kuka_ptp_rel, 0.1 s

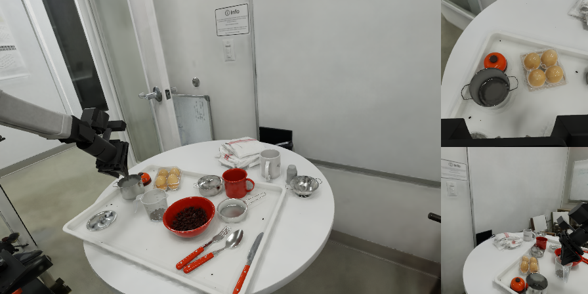R joints 22 113 75 -12 0 0, 443 178 159, 60 24 -76, 38 -93 0, 32. Camera 46 -511 560, 74 51 -43, 52 -85 -12

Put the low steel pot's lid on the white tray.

PTP_REL {A1 -1.00, A2 0.52, A3 0.47, A4 0.31, A5 -0.07, A6 -0.23}
GRIP(31.9)
